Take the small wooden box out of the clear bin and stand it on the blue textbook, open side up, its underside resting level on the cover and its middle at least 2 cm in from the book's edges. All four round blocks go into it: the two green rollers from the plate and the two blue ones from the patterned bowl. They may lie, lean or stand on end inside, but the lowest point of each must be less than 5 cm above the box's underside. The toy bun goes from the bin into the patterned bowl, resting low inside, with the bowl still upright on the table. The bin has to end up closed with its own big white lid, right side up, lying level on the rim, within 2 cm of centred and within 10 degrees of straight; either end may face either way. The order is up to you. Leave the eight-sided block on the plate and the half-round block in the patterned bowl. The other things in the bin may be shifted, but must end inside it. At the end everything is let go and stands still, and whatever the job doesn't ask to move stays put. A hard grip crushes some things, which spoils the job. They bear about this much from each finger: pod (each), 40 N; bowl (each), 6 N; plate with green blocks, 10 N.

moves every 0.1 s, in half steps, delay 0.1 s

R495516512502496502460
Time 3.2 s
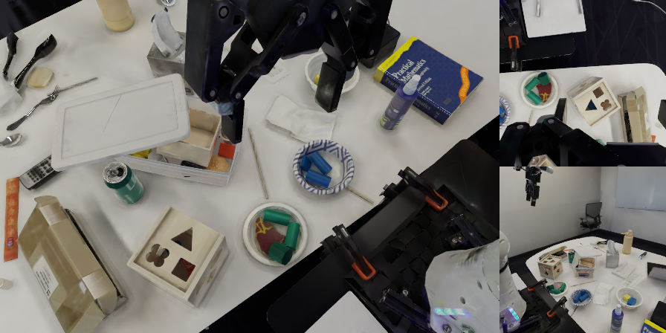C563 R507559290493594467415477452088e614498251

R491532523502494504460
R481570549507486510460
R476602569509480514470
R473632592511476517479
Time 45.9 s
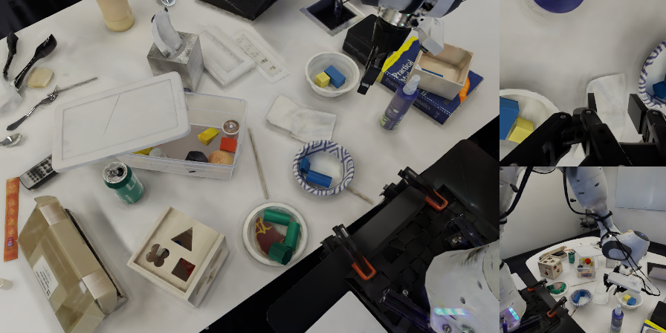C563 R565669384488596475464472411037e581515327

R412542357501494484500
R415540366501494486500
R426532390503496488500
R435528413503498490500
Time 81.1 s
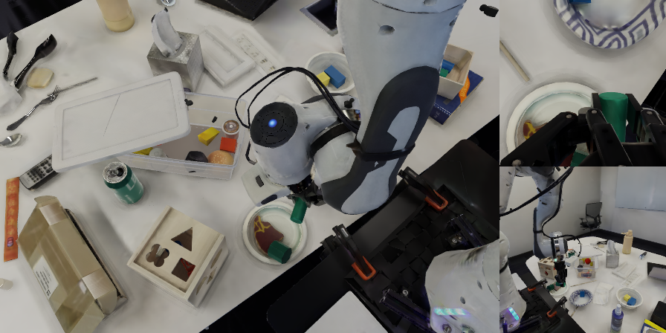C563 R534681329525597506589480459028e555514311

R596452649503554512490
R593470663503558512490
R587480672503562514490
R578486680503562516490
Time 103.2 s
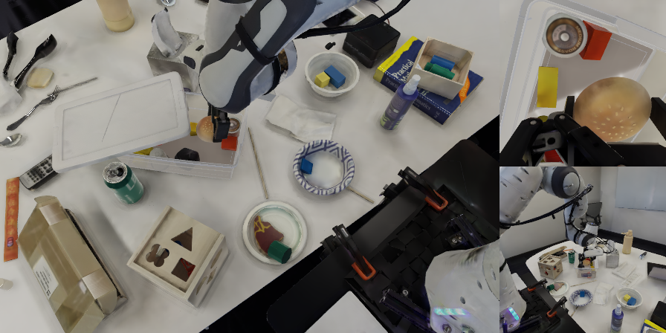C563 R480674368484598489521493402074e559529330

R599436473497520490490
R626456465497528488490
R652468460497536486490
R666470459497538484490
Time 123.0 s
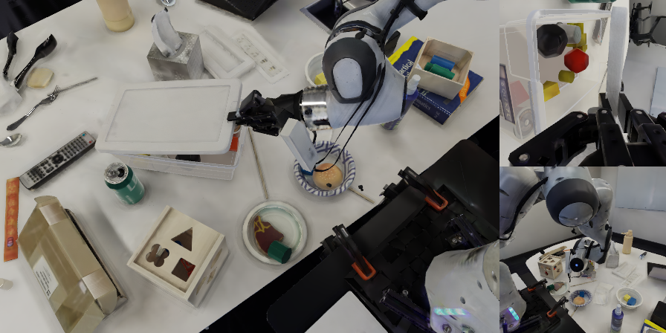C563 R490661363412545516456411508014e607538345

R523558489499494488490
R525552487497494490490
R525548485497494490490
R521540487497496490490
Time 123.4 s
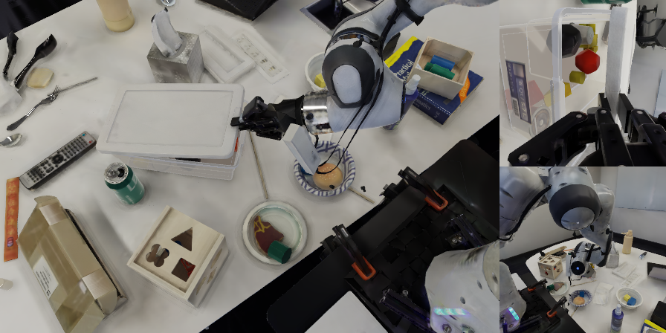C563 R492666363412546515455411507014e607540346

R517534487497496490490
R513528487498496492490
R513526489498496492490
R513526489498496492490
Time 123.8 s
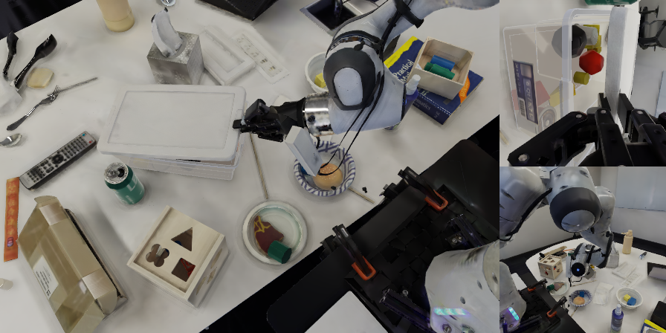C563 R492667363412546514454411507015e607541347

R513524487498498492490
R509522489498498492490
R506514492498498494490
R502508494
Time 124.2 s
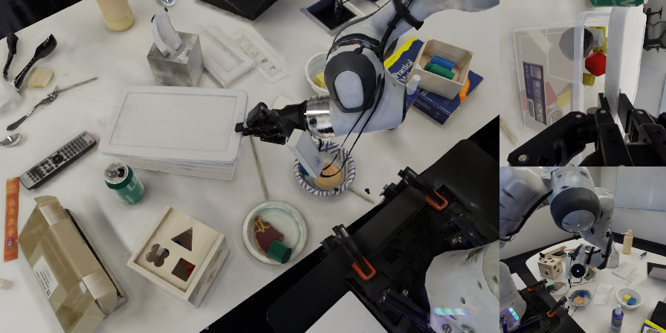C563 R494669362413548513453412507015e606542347

R502502496
hold
hold
hold
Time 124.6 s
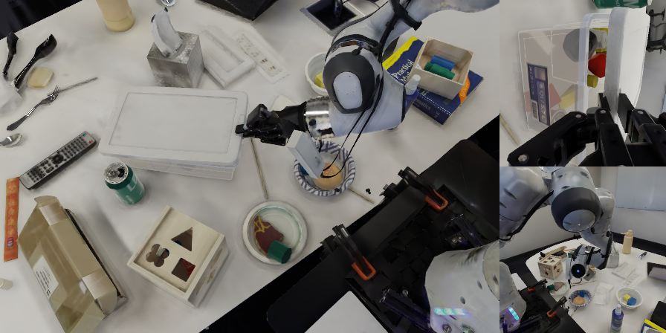C563 R494670362414549513452413507015e605542347

hold
hold
hold
R500494502
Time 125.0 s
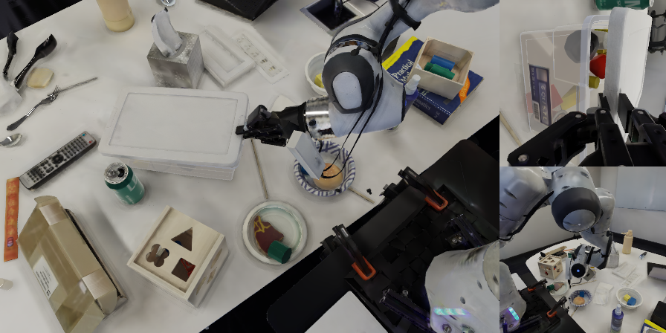C563 R494670361414549512451413507015e605542347

R500494502
R506498502
R512502499
R512504499
R512504499
R510502499500502500515
R510502501502500500515
R508500502502500500515
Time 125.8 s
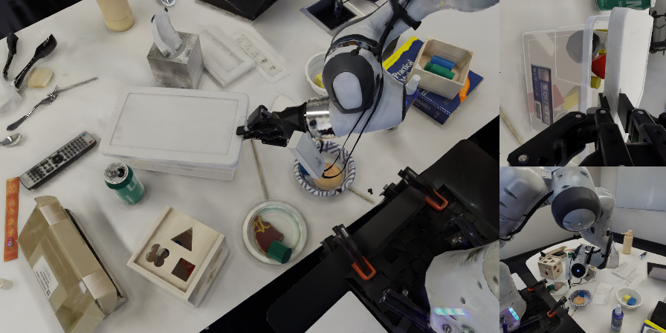C563 R495671361415551512450414508023e605541347

R504496502502502502507
R496492502
R494490502
R494490504
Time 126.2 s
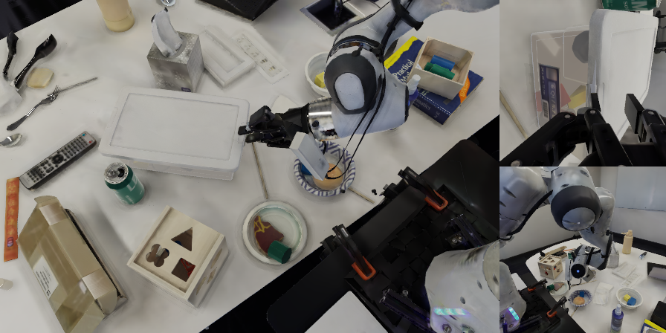C563 R496672361415551512449414508030e605541347

R494492504
R496496502
hold
hold
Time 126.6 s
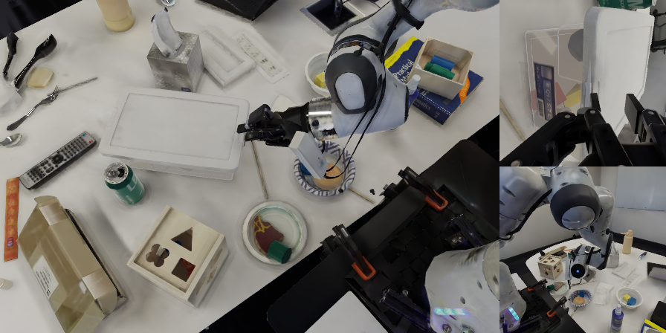C563 R496671361414550513451413507030e605541346

R514498497
R528494496
R542486496500500500520
R554480495500500502520
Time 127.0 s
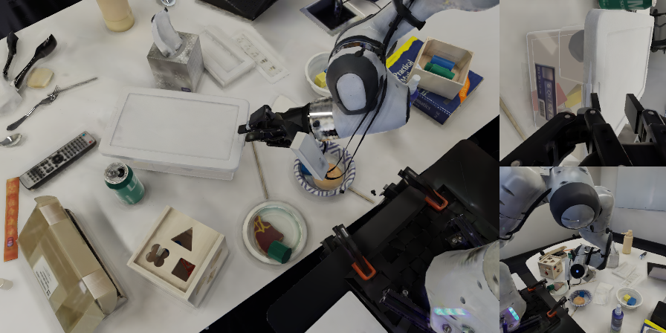C563 R497670361415550513450414508033e606539345

R558454495500498502517
R556430493500498502508
R550408491
R545396490
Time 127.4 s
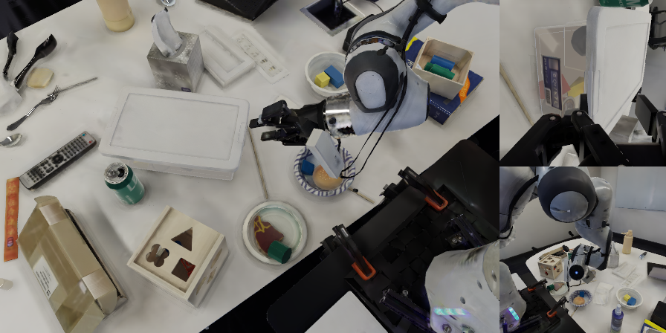C563 R505664361415550514451413508050e610532341

R537408488
R533424488
R521452489
R514470493
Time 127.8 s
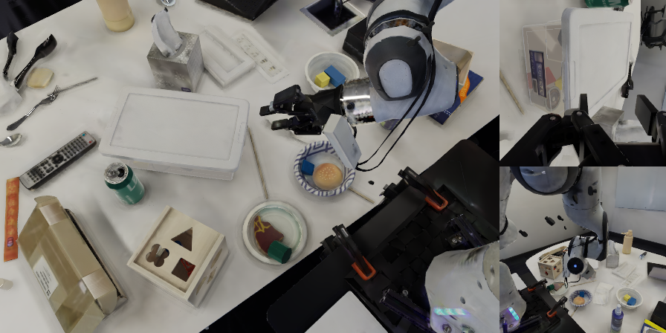C563 R510653360415551514450414508050e612521333

R506482498
R500488500
R498488504
R498488506
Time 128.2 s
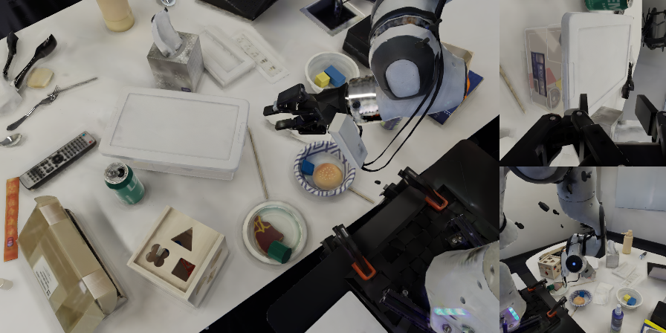C563 R511652358415551513449414508050e611518330

R498490506
R498494504
R498498502
hold
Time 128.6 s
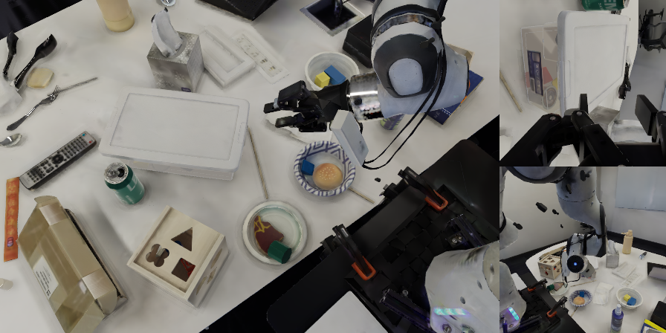C563 R511651359414550513450413507050e612518329

hold
hold
hold
hold
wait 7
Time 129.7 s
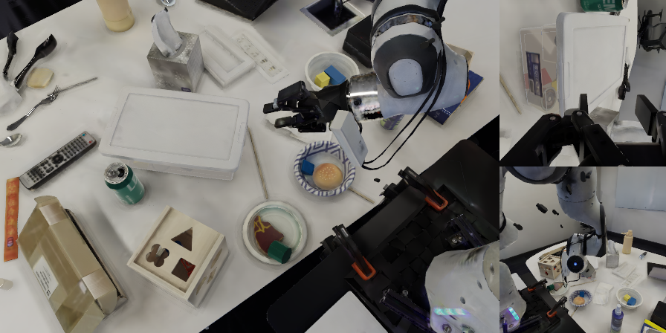C563 R510651359414550513451413507050e612518330

hold
hold
hold
hold
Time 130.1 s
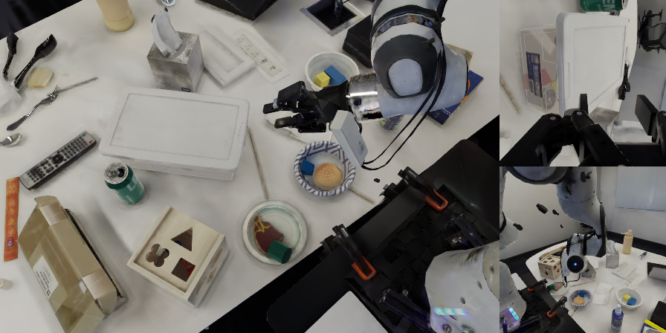C563 R510651359414550513451413507050e612518330

done
